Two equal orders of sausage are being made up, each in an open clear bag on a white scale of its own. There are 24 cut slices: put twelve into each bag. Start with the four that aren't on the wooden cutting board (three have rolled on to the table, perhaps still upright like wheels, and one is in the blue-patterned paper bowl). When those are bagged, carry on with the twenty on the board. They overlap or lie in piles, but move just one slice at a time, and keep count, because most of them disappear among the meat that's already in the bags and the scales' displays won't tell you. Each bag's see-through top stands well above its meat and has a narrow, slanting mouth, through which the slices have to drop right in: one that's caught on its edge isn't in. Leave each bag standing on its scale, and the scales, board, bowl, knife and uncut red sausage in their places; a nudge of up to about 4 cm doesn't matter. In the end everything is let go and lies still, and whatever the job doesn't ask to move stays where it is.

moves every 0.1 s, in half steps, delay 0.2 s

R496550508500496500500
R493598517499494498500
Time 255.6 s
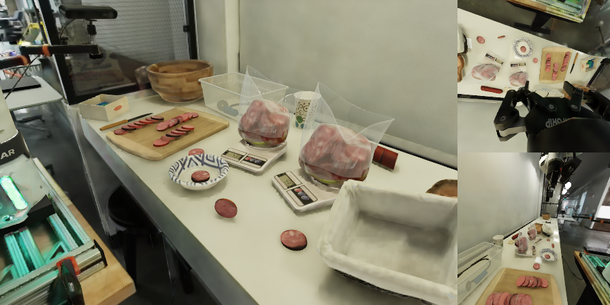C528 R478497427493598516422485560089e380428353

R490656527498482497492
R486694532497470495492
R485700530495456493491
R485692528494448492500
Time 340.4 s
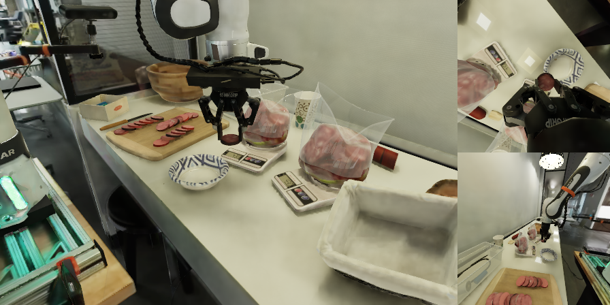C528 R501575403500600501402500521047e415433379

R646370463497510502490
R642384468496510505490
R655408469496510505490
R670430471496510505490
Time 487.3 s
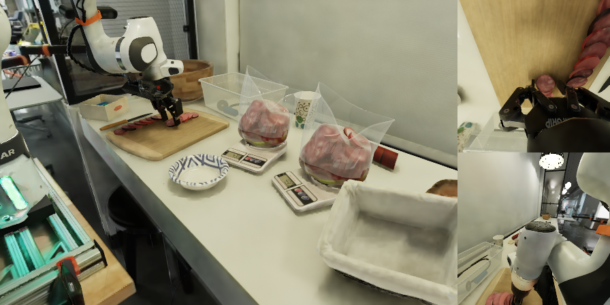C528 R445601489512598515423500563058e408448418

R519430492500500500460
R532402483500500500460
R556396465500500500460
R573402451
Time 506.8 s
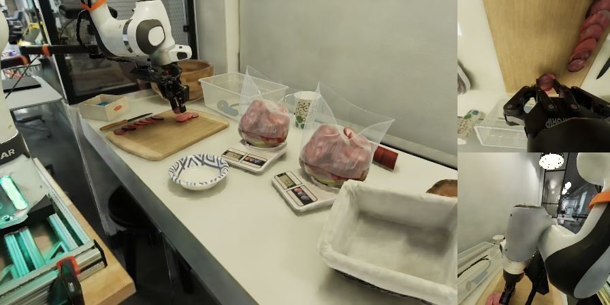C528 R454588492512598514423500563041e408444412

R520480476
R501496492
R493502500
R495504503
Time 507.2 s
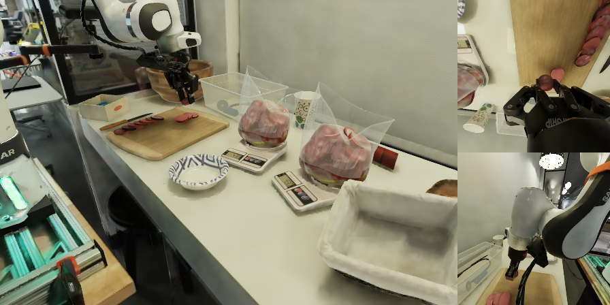C528 R461580485513598514423501564041e408439404

R498502504
hold
hold
hold
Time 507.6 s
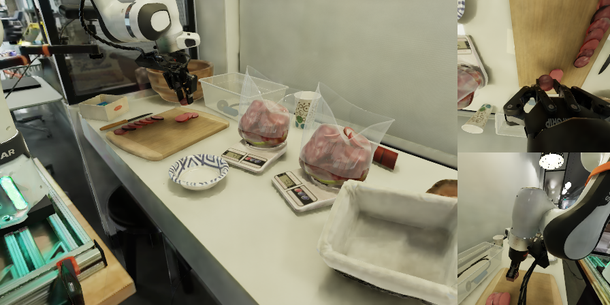C528 R460580486512598514423500563041e408439404

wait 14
R502504499
hold
hold
hold
hold
hold
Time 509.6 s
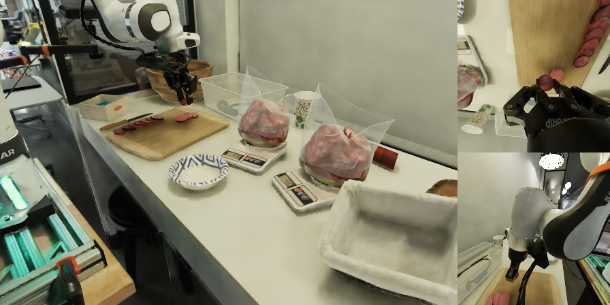C528 R460581486512598514423500564041e408439404

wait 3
R523468464500498500490
R546438426500496500490
R573400382497488502490
R587370346495482503490
R589358342493476505490
R580358350492470506490
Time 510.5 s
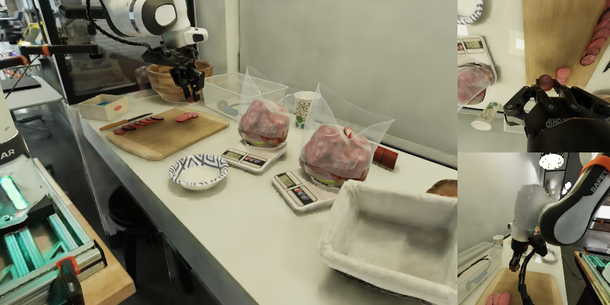C528 R469575478512598513423501563041e408437399

R577368373490466507490
R579378393489464508490
R595388413489464508490
R612396426489462508490
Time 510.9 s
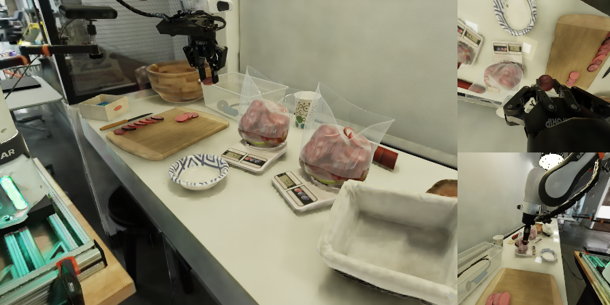C528 R485555457508599509416502554041e404430384

R635424439489464508490
R653448446489466508490
R669500459490470507490
R680544471490472507490
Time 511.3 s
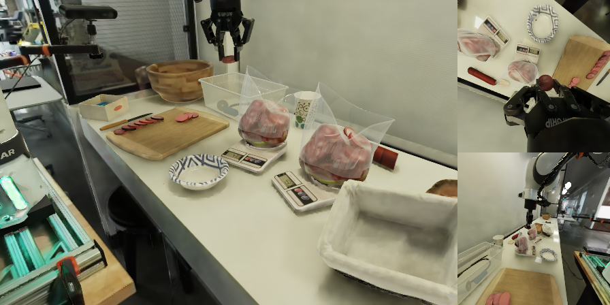C528 R501539445504600505408502540041e406430380

R662584486492480506490
R641606496493486505490
R592612506496490505490
R554606511498492504490
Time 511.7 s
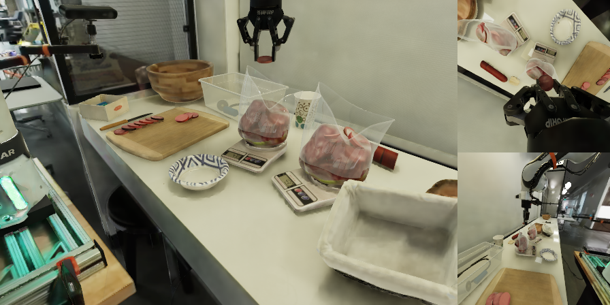C528 R523542439502600501405501531041e419437388

R522582511500494500490
R502560510503494498490
R499522508505494497490
R499496506505496497490
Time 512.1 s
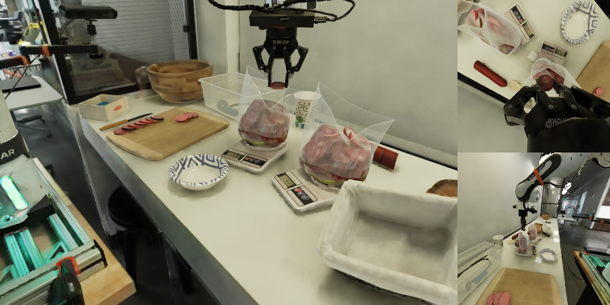C528 R530558440499600498404499529041e429445396

R498488501505496497514
R500488500505496497512
R499490498505496497512
R499492498503496498505
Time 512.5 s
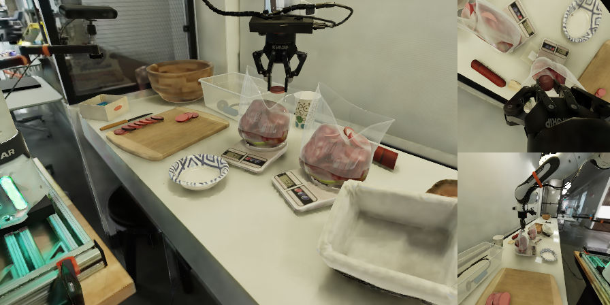C528 R530560441499600498404500529045e430446397

R499494498504496499500
R499494498504496499500
R498494497504496499500
R498496497
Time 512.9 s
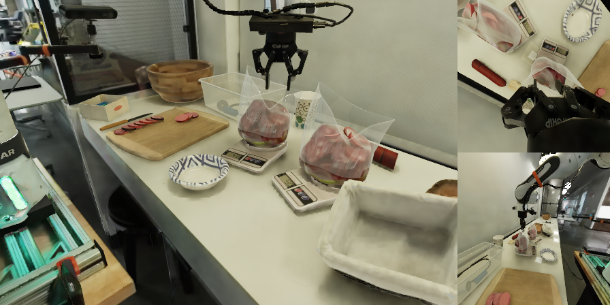C528 R530559441499600498404500528054e430446396

R495498496
R495502496
R494502499
R497502500
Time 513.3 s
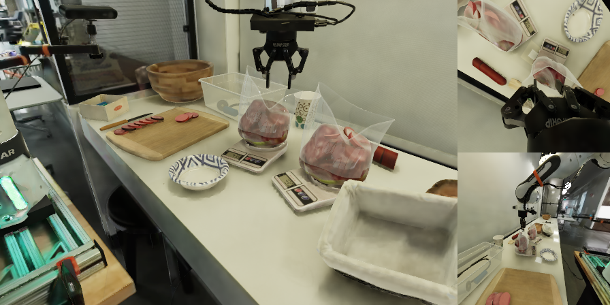C528 R530558441500600500404500527054e430446396

hold
hold
hold
hold
